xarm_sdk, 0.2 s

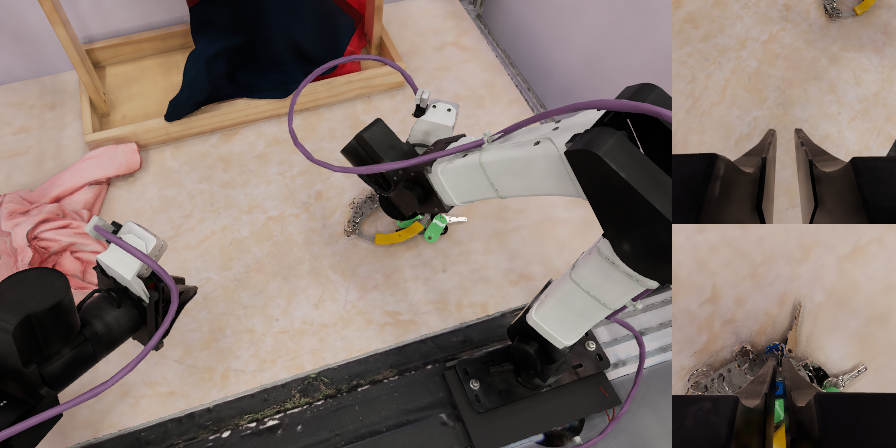R 302 -262 44, 60 -50 -62, -62 -79 4, 6. L 200 107 130, 58 -73 -37, -78 -62 -1, 16. Camera -118 3 724, 50 -15 -85, -30 -95 -1
right.set_servo_cartesian([301.8, -262.1, 43.9, 176.7, -51.5, -35.6])
right.set_gripper_position(56)
left.set_servo_cartesian([200.4, 107.0, 130.0, -179.1, -68.5, -52.3])
left.set_gripper_position(154)

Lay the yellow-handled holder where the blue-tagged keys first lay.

right.set_servo_cartesian([312.8, -249.9, 41.0, 179.8, -51.5, -37.5])
right.set_gripper_position(0)
left.set_gripper_position(152)
